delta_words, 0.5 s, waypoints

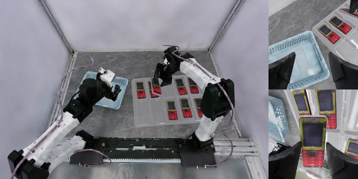R 124 719 459, -41 89 20, 89 43 -13, 55. L -130 636 388, 51 36 78, 81 12 -58, 80. Camera 857, -2 87 50, 100 3 0

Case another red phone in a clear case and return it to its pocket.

R right 90 down 76 away 50 tipaway 17 ccw 4 tipright 26 close 15 L left 46 down 65 away 49 tipnear 30 ccw 19 tipleft 7 open 1
